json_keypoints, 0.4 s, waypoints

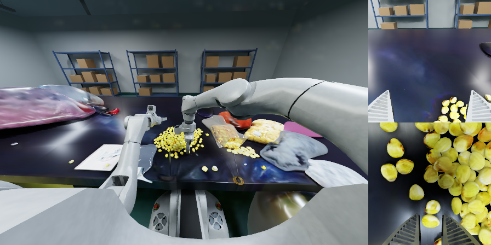R 325 -8 19, 0 0 -100, 99 -17 0, 34. L 521 230 189, 92 -1 -40, -1 -100 -1, 119. Base. Camera -244 24 566, 88 -1 -48, -1 -100 -1
{"right": {"points": [325.4, -7.6, 138.7, 298.6, -3.3, 18.7, 352.3, -12.3, 18.7]}, "left": {"points": [410.9, 231.1, 236.7, 519.9, 160.7, 187.8, 521.9, 299.4, 189.5]}, "base": [0.0, 0.0, 0.000]}

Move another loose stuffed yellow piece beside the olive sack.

{"right": {"points": [325.9, -10.5, 137.5, 303.3, -6.7, 17.6, 347.7, -14.6, 17.4]}, "left": {"points": [411.0, 231.0, 236.5, 520.0, 160.6, 187.6, 522.0, 299.4, 189.3]}, "base": [-0.1, -0.2, 0.000]}
